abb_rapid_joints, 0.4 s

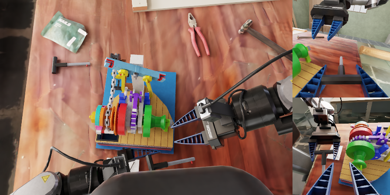R joints -39 -87 46 -118 39 -52 9, 264 -98 179, -12 85 -52, 99 10 -7, 35. L joints 0 50 -45 -123 -46 -27 12, 193 -46 128, 18 -98 -3, -97 -18 16, 66. Camera 134 -7 775, 37 -3 -93, -7 -100 0
T_ROB_R: MoveAbsJ [-39.0,-86.8,46.2,-117.6,38.7,-51.6,9.1], vmax, fine, tool0;
T_ROB_R: g_MoveTo 34.8;
T_ROB_L: MoveAbsJ [0.0,49.6,-45.3,-122.8,-46.5,-27.3,12.1], vmax, fine, tool0;
T_ROB_L: g_MoveTo 65.8;

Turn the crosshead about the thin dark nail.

T_ROB_R: MoveAbsJ [-26.2,-75.7,32.3,-98.9,22.7,-56.0,-7.8], vmax, fine, tool0;
T_ROB_R: g_MoveTo 35.5;
T_ROB_L: g_MoveTo 50.8;
